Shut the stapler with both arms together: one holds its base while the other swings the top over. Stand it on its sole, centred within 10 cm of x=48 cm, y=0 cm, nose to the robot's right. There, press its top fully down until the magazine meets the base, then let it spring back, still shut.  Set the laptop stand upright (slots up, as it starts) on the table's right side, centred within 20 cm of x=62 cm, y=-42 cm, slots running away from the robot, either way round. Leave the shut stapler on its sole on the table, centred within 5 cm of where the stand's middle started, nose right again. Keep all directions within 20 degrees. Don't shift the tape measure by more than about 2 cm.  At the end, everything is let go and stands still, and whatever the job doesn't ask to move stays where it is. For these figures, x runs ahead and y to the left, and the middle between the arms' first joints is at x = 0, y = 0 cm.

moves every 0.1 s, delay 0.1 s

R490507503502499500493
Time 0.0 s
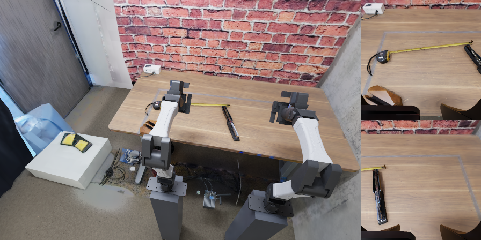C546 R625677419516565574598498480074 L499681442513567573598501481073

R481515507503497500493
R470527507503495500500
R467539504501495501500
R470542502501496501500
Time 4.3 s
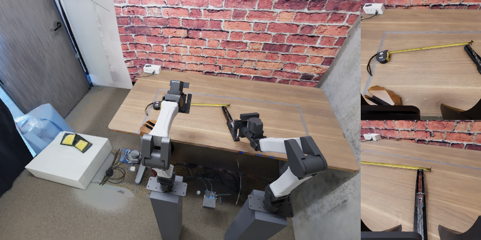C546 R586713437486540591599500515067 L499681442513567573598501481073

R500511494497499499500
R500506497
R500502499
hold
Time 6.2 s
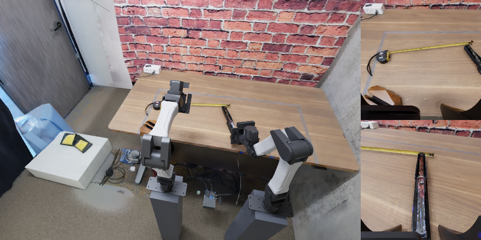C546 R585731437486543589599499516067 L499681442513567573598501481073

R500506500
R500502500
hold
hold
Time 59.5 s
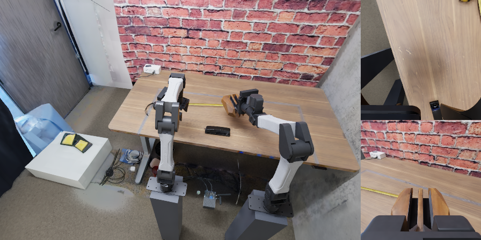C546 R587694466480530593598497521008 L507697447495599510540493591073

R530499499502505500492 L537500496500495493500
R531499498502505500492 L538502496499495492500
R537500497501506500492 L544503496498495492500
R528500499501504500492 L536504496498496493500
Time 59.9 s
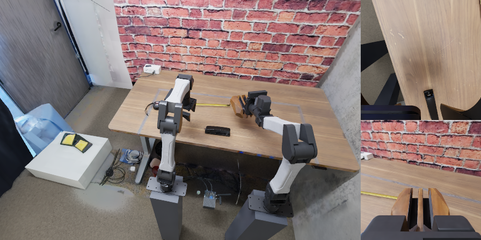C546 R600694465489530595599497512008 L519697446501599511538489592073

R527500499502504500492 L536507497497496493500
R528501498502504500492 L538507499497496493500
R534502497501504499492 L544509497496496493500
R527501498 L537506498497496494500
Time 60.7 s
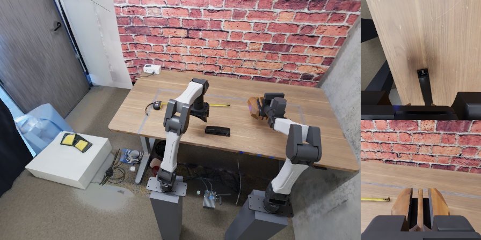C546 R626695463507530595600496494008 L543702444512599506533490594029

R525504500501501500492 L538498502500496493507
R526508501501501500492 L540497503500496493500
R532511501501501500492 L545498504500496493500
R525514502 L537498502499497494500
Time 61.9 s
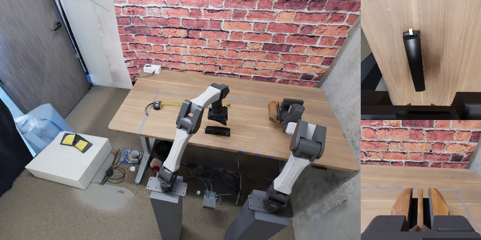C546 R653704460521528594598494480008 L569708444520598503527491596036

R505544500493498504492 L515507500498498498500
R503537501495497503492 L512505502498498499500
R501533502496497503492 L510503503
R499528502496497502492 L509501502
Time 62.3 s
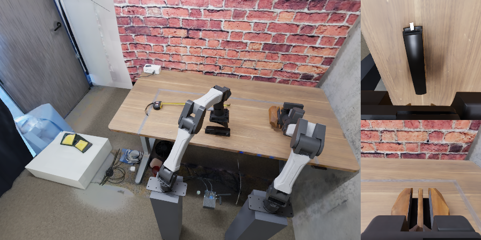C546 R657712460523532592597495478008 L572713444520598500526495596036

R497528502496497503492 L508499500
R498527502496496503492 L508498500
R498529501496497503492 L508498500
R499529501495497503492 L508498500
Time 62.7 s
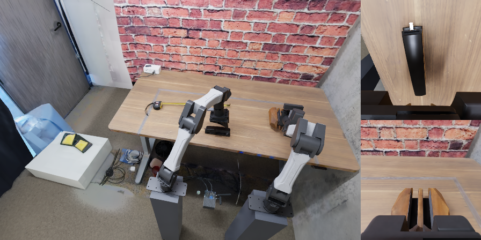C546 R658715459522534591597496478008 L572713444519598500525495597036

R499528501495497503492 L508498500
R498525502496496502492 L508498500
R497522503497496502492 L507497501
R496519504498496502492 L505497501
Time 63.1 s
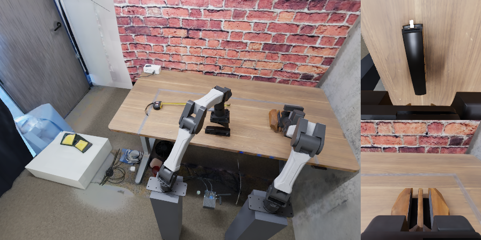C546 R658717458522536591597496478008 L573713443520598500526495597036

R495518504498497502492 L503497502
R495518504498497502492 L503497502
R496518504498497502492 L502497502
R496518504498497502492 L503497502
R496518504498497502492 L502498502
R495518504498497502492 L502498502
R496518504498497502492 L502498502
R496515503498497502492 L502498502
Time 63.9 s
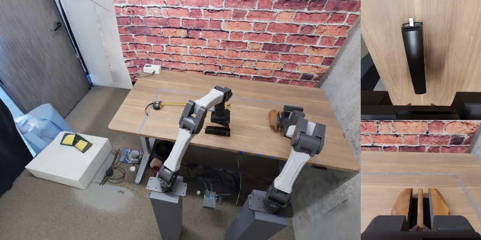C546 R658719458522537590598496478008 L573713443520598500525495597036

R496510504499497501492 L502498502
R497509504 L502498502
R497509504 L502498501
R497509504
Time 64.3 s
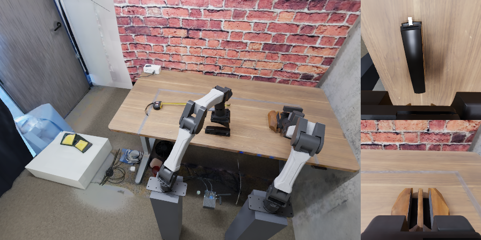C546 R658720458521537590598496479008 L573713443521598500525494597036

R497509503
R497509504
R497507503
R498504503
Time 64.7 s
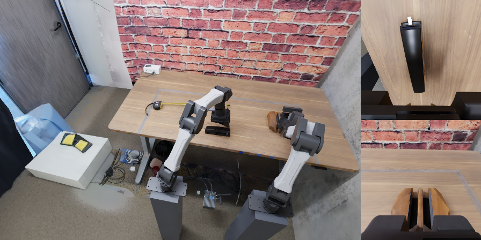C546 R658721458520538590598497479008 L574712444521598500525494597036

R498503504
R498503503
R498503503
R498503503
R498503503
R498503503
R499503503
R499502503
R500499503
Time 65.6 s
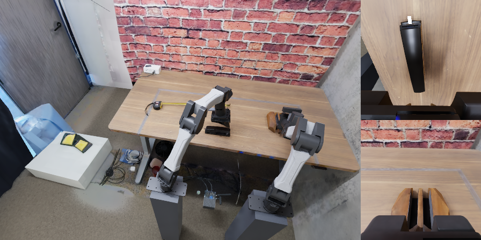C546 R657723459519539590598497481008 L574712444521598500525494597036

R500498503
R500498503
R500498503 L500503500499500500472
R500498503 L500506499498500501472
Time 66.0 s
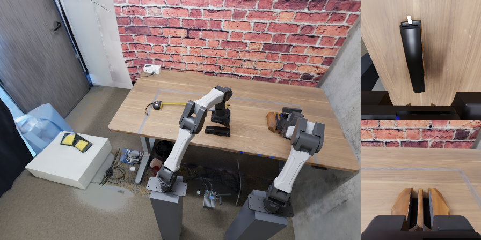C546 R657723459519539590598497481008 L574712444521598500525494597022

R500498503 L500509498498500501486
R500498503 L500510498498500502508
R500498502 L499510497
R501498502 L499511497498500502500
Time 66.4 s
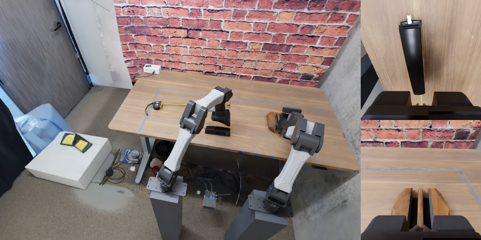C546 R657723459519539590598497481008 L574714444520598499525496597007

R501498502 L498512497497500502500
R501498502 L497514496497500503500
R500498502 L497514496497500503500
R500498502 L497513496497500502500
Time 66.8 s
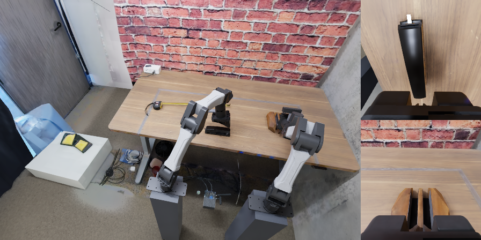C546 R657723459519539590598497481008 L575717443519598498525497597007

R501498502 L497513497497500502500
R501498501 L496514496497500503500
R501498501 L496515496496500503500
R500498501 L496515496496500503500
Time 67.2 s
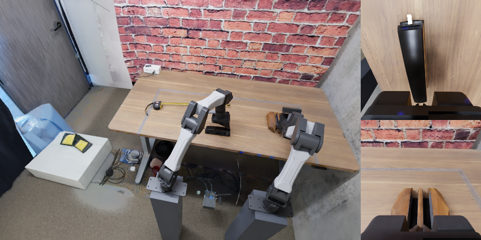C546 R657723459519539590598497481008 L575719443518598496526499597007

R500498501 L496514496497500503500
R500498501 L496512497497500503500
R500498501 L496513496497500503500
R501498501 L496516496496500503500
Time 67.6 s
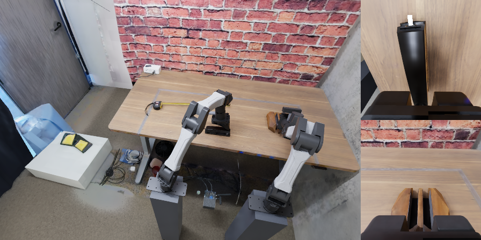C546 R657723459519539590598497481008 L575722443517598494526501597007

R501498501 L495518496496500504500
R501498501 L494520495496500504500
R500498501 L494520495496500504500
R500498501 L493521495496500505500
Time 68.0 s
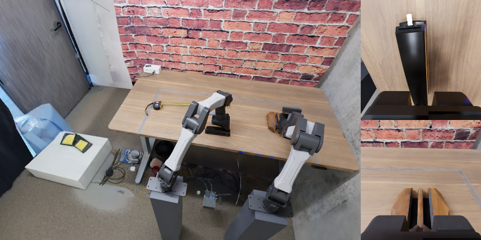C546 R657723459519539590598497481008 L575723443517598493525502597007

R500498501 L493523494495500505500
R501498501 L492524494495500505500
R501498501 L492523494495500505500
L492522494496500505500
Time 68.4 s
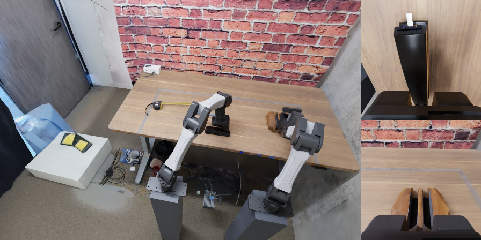C546 R657722459519538590598497481008 L575726442516598491525505597007

L491523494496500506500
L491524494495500506500
L491526493495500506500
L490528493495500506500
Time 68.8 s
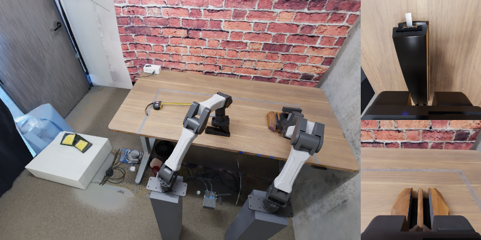C546 R658722459519538591598497481008 L575727442516598490525505597007

L489530492494500507500
L489533491494500508500
L488536491493500508500
L500500500500500500500
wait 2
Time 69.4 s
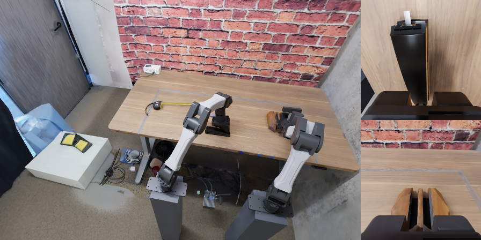C546 R658722459519538591598497481008 L575727442517598490525506597007

L499502500
L498502500
R500504499499500501492 L499494501502500500500
R500508499 L500486502503500498500
R499507499 L497472503506499497500
R499506499 L495457504509499496500
R499505499 L494456504509499496500
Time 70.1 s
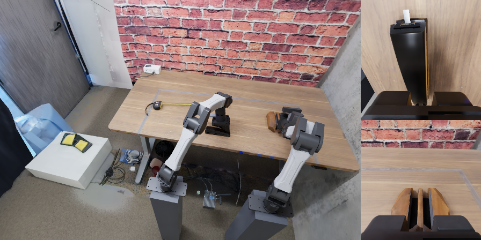C546 R657723459519539590598497481008 L576726443518598491525504597007

R499505499 L481458506511497498540
R499506499 L470469507512495500540
R499506499 L465476506510494502540
R499506499 L462483508508493503531
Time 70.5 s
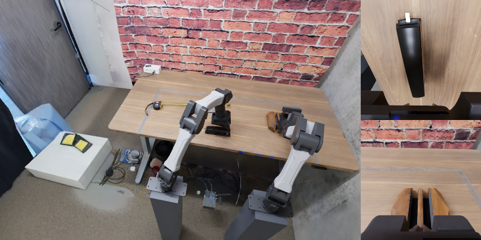C546 R657723459519538590598497481008 L573715444522598502524493597056

R499505498 L465489510507494504518
R499505498 L468495507505495504500
R499505498 L473496504505496504500
R499505498 L478494502504497503500
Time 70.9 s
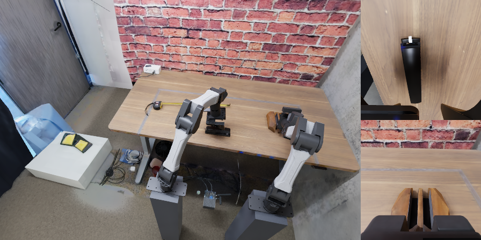C546 R658723459519538590598497481008 L566715446519598507519489598075

R499505498 L482494501503498503500
R499505498 L485495501503498502500
R499505498 L485498501502498503500
R499505498 L485500500502498503500
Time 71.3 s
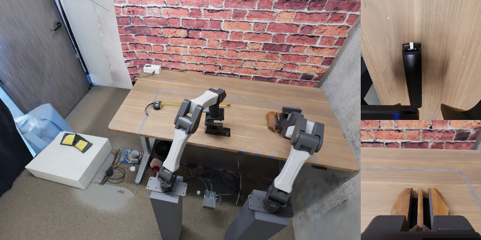C546 R658723460519538591598497481008 L565716447518598508519489598075

R499505498 L485500500501498503500
R499504498 L486500500501498503500
R499504498 L487498500501498502500
R499504498 L487498500501498502500
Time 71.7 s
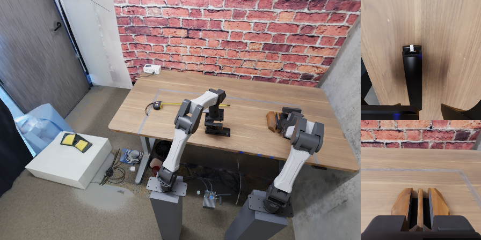C546 R658723460518538591598497481008 L565717447517598508519489598075

R499504498 L487498499
R499504498 L487497499
R499504498 L487497500
R500504498 L487497500
R499504498 L488496500
R499504498 L488497500
R499504498 L488496500
R500504498 L487496500
R499504498 L488497500
R500504498 L488496500
R499504498 L487496500
R499504498 L488497500
R499504498 L488497500
R500504498 L487496500
R499504498 L488496500
R500504498 L488497500
R500504498 L487497500
R500504498 L487497500
R499504498 L488496500
R500504498 L488496500
R499504498 L488496500
R499504498 L488496500
R499504498 L489499500501498502500
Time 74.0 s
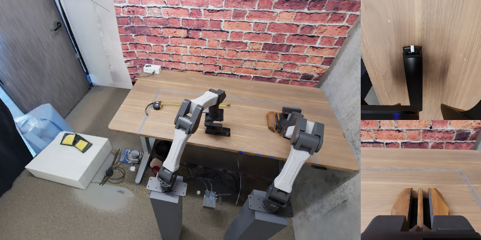C546 R658723460518538591598497481008 L564718446516598508519489598075

R500504498 L492500501500497502500
R500504498 L496501501
R499504498 L499503501500498501500
R499504498 L500505500499498502500
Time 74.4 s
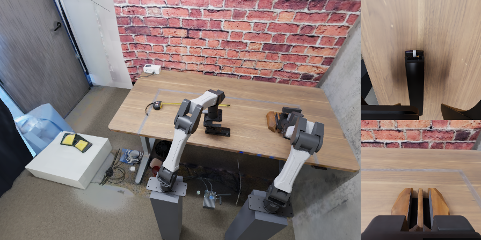C546 R658723460518538591598497481008 L563719447514599508517490598075

R499504498 L500507499
R499503498 L501510499498499502500
R500503498 L501513498497500502500
R499504498 L501516498497500503500
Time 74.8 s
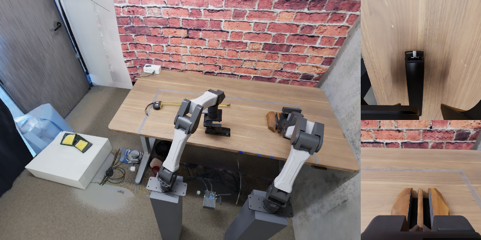C546 R658723460518538591598497481008 L562719447514599508516490598075

R499503498 L501518498496500503500
R499503498 L500519498496500503500
R499504498 L500518498496500503500
R499503498 L500517498496501503500
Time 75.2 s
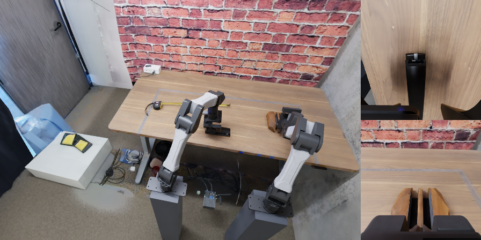C546 R658723460518538591598497481008 L562722447512599506515492599075

R500503498 L500517497496501503500
R500503498 L501517497496501503500
R499503498 L501516497497501503500
R499503498 L500516498497501503500
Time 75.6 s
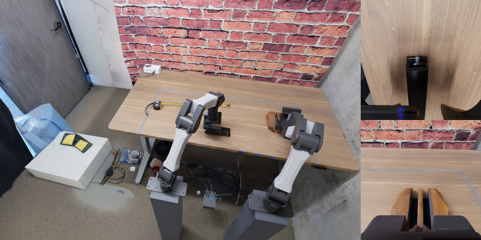C546 R658723460518538591598497481008 L562725446511599504515495599075

R500503498 L500516498497501503500
R500503498 L500517497496501503500
R499503498 L500517497496501503500
R499503498 L500517497496501503500
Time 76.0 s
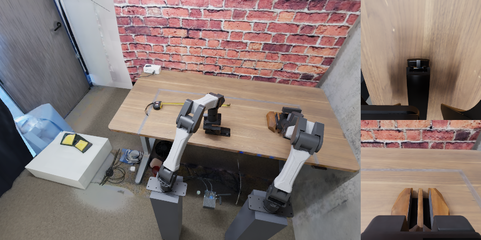C546 R658723460518538591598497481008 L562727446509600502516497599075

R499503498 L500516497497501503500
R500503498 L500516497497501503500
R499503498 L500516497497501503500
R499503498 L499517497496501503500
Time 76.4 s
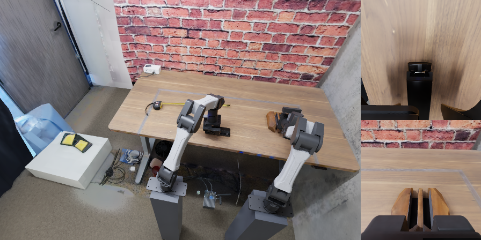C546 R658723460518538591598497481008 L561730446508600500516499599075

R500503498 L499517497496500503500
R499503498 L500517497496501503500
R500503498 L500516496496501503500
R500503498 L500516497497501502500
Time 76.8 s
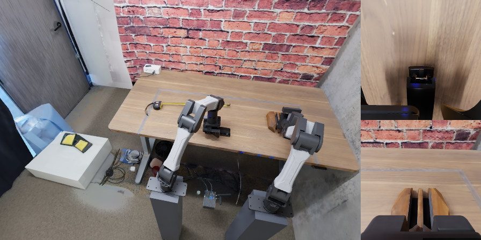C546 R658723460518538591598497481008 L561733445506600498516501599074

R500503498 L500516497497501502500
R499503498 L500500500500500500500
R499503498
R500503498 L500500500
R500503498
R499503498 L500500500500500500460
R499503498 L500500500500500500460
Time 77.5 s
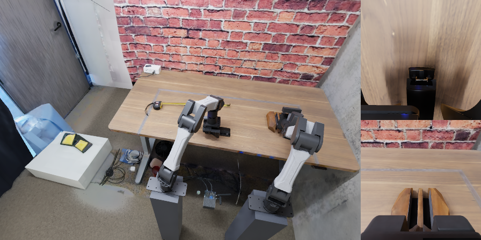C546 R658723460518538591598497481008 L561733445506600498515501599059

R499503498 L500500500500500500460
R500503498 L500500499500500500462
R500503498 L500500500500500500466
R499503498 L500500499500500500466
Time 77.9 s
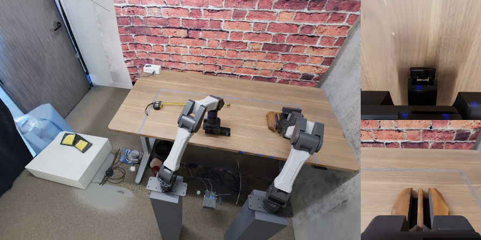C546 R658723460518538591598497481008 L561733445506600498515501599034

R499503498 L500500499500500500466
R499503498
R500503498
R500503498
R499503498
R499503498
R500503498
R499503498
R500503498
R499503498
R499503498
R500503498
R500503498
R500503498
R500503498
R499503498
R499503498
R500503498
R499503499
R499503499
R499503499
R499503499
R500502499
R499503499
R499503499
R500503499
R500496499500500500514 L501488502502500498490
R500489500501500499500 L502477504505500497490
R500487500 L495464506507500496490
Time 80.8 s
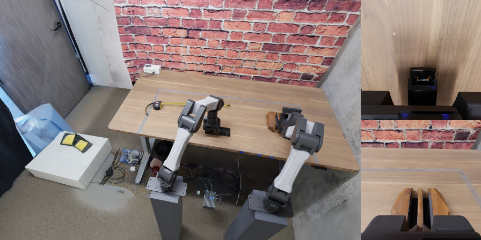C546 R657724459518540590598498481024 L560733445506600498515501599034

R501481504504500498487 L487453508509500495490
R502477505505500497490 L485451509509501494490
R502475505505500497500 L474462510507501496490
R502473505506500497505 L464475508505502498490
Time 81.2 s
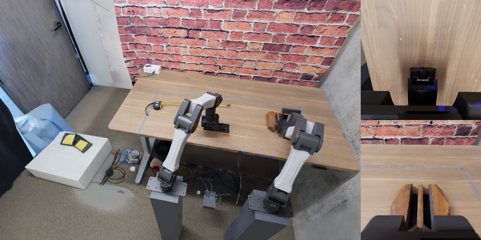C546 R657725458518541590598498481010 L557723446509600504514495599034

R502471506506500497500 L457484505503502499490
R502472506506500497500 L470487505503503499490
R502468506507500496500 L472486506504503498490
R502466506507500496500 L470487506505504498490
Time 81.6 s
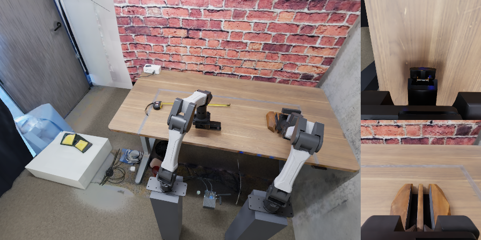C546 R657725458518541590598498481014 L544721446508600504512495599034

R502464506508500496500 L463489506505504498490
R503463507508500496500 L473488509505503498490
R502456507509500495500 L472489508505504498490
R502449507510500494500 L470489507505505498490
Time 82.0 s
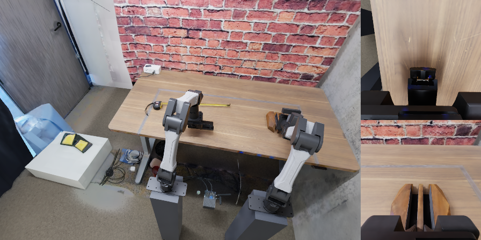C546 R657725458518541590598498481014 L533721447507600505512495599034

R502443508512500494500 L463490506505505499490
R503449507511500494500 L472489508505504498490
R502447505511500494500 L472489508505504498490
R501442505512500494500 L470490507505504499490
